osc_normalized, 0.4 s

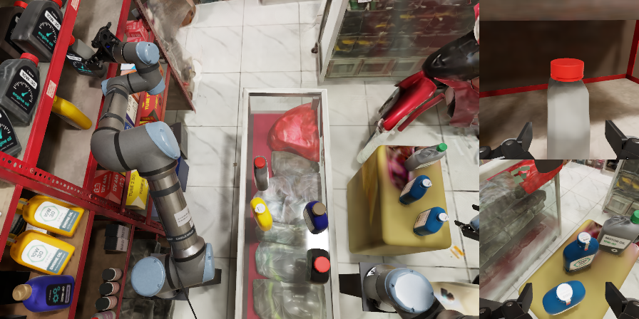R 256 -672 54, 49 41 -77, 64 -77 -1, 88. L 801 721 306, 25 94 -25, 97 -26 -1, 88. Camera 20 2 1246, 34 11 -93, 5 -99 -10

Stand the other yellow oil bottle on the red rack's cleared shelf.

[0.000, 0.000, 0.000, 0.000, 0.000, 0.000, -1.00, -0.066, -0.287, 0.196, 0.008, -0.006, -0.308, -1.00]
